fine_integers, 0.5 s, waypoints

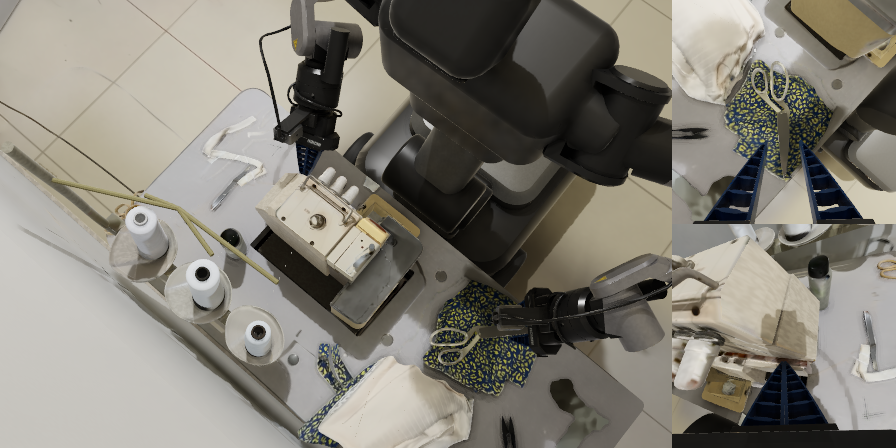R 230 -185 115, 66 34 -67, 20 -94 -28, 0. L 206 325 115, 29 -31 -90, -73 -68 0, 39. Camera 533 153 1410, -20 -17 -97, -64 77 0
22999,-18488,11541,-25955,-1240,-10464,0,20572,32546,11504,26623,-11601,5936,3919

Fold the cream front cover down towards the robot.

23224,-18229,11208,-25935,-1272,-10452,0,20559,32566,11487,26626,-11607,5929,4032
